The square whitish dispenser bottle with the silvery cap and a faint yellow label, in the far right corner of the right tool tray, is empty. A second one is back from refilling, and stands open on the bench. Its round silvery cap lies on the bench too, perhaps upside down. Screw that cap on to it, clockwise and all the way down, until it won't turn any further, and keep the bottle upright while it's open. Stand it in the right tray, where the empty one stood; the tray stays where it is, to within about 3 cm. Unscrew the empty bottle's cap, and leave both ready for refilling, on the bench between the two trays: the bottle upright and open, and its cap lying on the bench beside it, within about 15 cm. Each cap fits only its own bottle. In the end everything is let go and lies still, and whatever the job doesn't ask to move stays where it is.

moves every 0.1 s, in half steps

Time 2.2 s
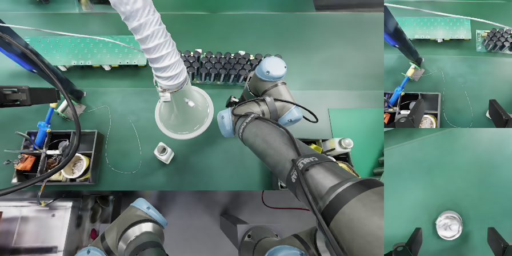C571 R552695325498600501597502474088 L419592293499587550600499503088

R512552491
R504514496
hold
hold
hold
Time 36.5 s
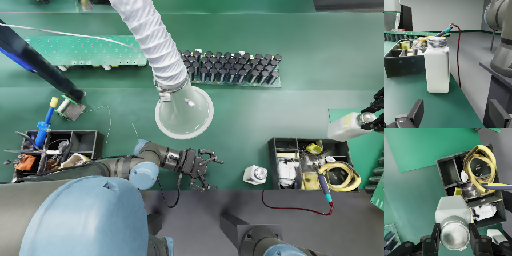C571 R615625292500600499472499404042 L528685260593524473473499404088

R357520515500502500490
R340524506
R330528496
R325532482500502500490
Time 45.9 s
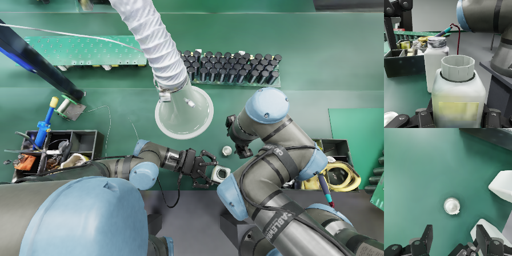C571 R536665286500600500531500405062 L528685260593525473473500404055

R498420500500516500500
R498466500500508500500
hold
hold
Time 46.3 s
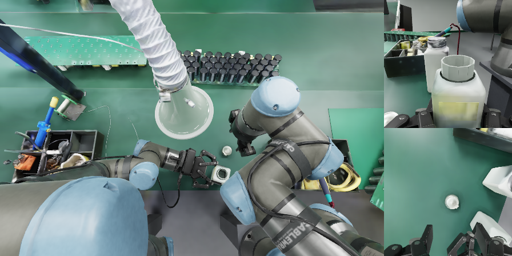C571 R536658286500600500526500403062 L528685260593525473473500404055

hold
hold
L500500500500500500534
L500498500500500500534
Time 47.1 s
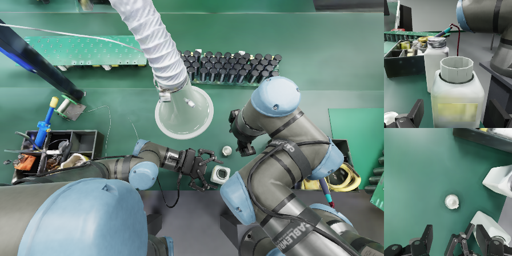C571 R536658286500600500526500403062 L527684260593525473473500404088

L449464514
L433452521
L429448523
L439456519
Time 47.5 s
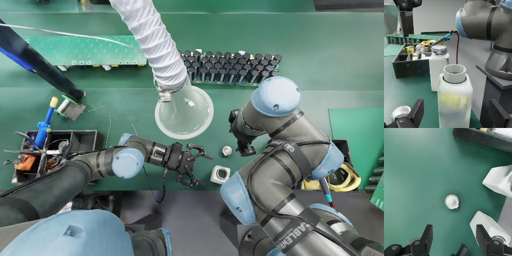C571 R536658286500600500526500403062 L516676263593525473473500404088

L465474510
L486488503
hold
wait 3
R506500492500504500500
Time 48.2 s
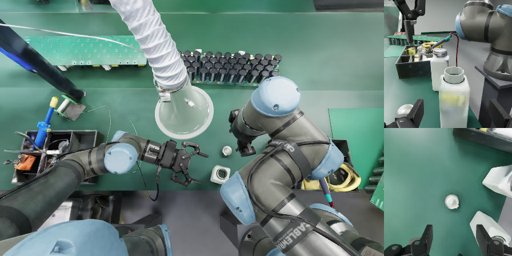C571 R536658286500600500525500403062 L513674264593525474473500404088

R525498473500516500500
R549500446500530500500
R570502423500544500500
R580510412500552500500
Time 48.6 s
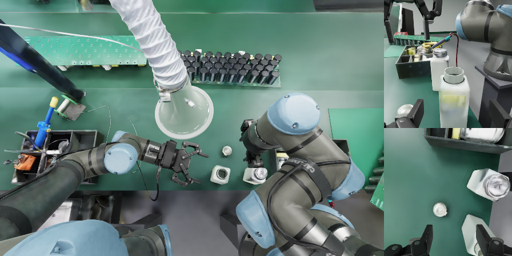C571 R544658276500600500506500400062 L513674264593525474473500404088

R583518408500556500500
R574526415500552500500
R559526433500544500500
R538518458500528500500
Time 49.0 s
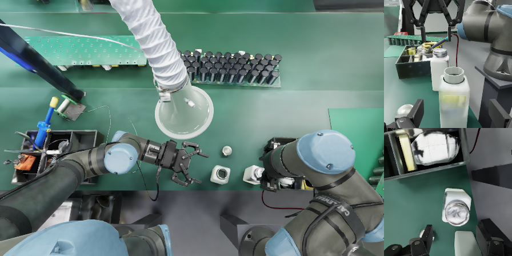C571 R557662262500600500476500403062 L513674264593525474473500404088

R517510481500514500500
R504502494
hold
hold
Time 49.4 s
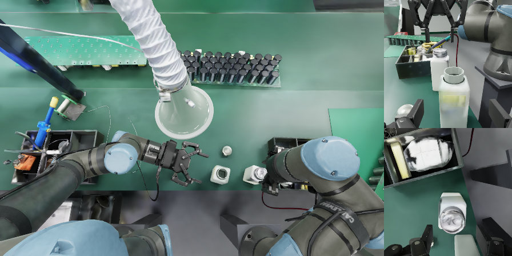C571 R558663260499600500472500404062 L513674264593525474473500404088

hold
R500520502
R500556504
R502572502
R502548500
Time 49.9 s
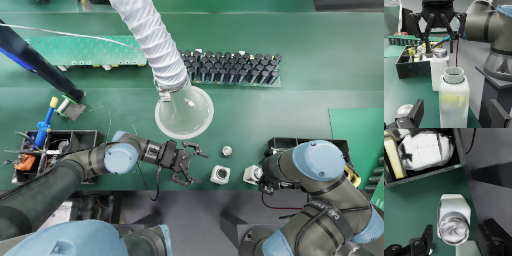C571 R558671261499600500472500404062 L513674264593525474473500404088

R502514498
hold
hold
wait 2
R500500500500500498460
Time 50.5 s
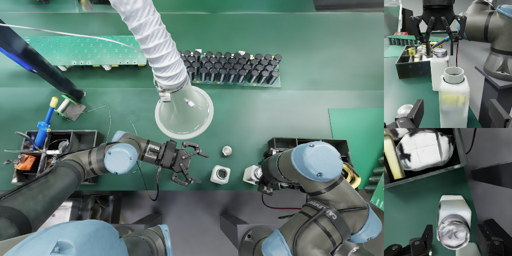C571 R558672261499600500472500404062 L513674264593525474473500404088

R500500500500500498460
R500500500500500500460
R500500502500500502460
R500496502500500500460
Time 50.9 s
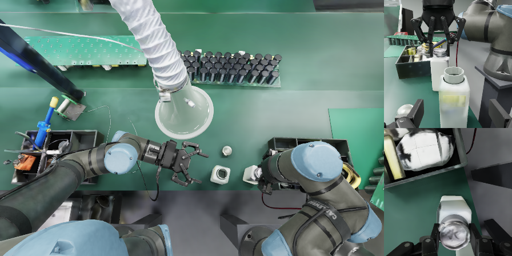C571 R558672261500600500472500404043 L513674264593525474473500404088

R500492500500500500460
R500462500500500500460
R500436500
R520406505500484500490
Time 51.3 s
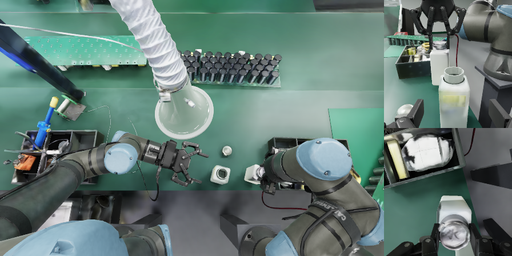C571 R558665261500600500473499404043 L513674264593525474473500404088

R540398508500470500490
R567400513500458500490
R579410516500458500490
R591420516500458500490
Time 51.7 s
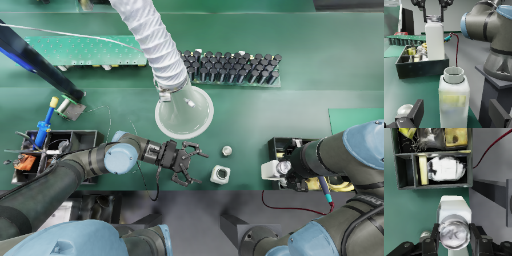C571 R570647263500600499497499400043 L513674264593525474473500404088

R591422516500460500490
R560452511500474500490
R526478505500488500490
hold
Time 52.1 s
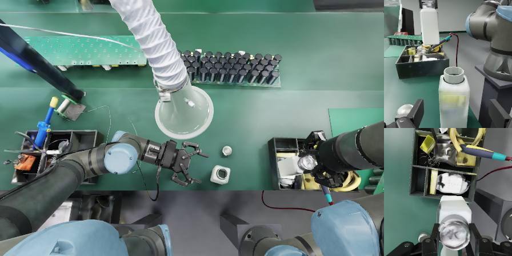C571 R580640265500600499512499401043 L513674264593525474473500404088

hold
hold
R508496508
R531488530500504500490
R567478559500506500490
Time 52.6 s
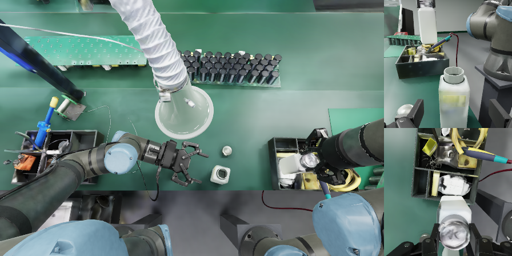C571 R583638268500600499511499401043 L513674264593525474473500404088

R610474583500508500490
R652480593500508498490
R688492587500510498490
R711506570500510498490
